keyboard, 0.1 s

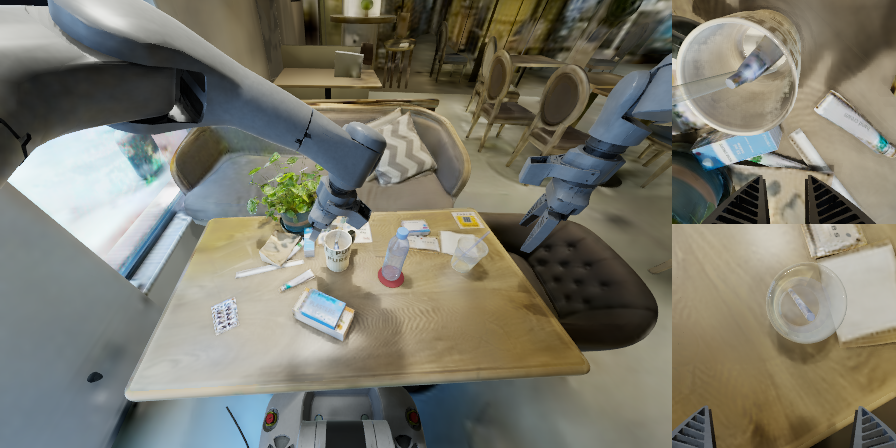R 509 452 416, 0 100 0, 48 0 88, 94. L -63 508 470, -31 92 25, -34 14 -93, 26. Base. Camera 685, 0 70 71, 100 0 0

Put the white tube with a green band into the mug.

L> a5 f1 w1 i1 q4 l2
